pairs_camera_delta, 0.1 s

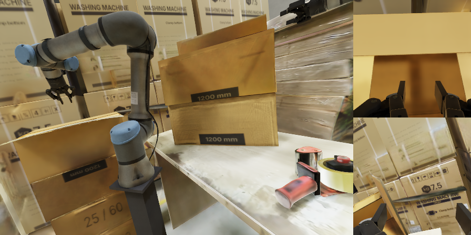R 573 -531 825, -62 -4 79, 78 11 62, 87. L -657 -97 916, -11 72 69, 89 -25 39, 40. Camera 353, -18 -96 -20

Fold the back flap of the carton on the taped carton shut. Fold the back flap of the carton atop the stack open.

R: position x=+17 y=-10 z=+22 rotation rx=-0.1 ry=+0.0 rz=+0.1 grip=-1
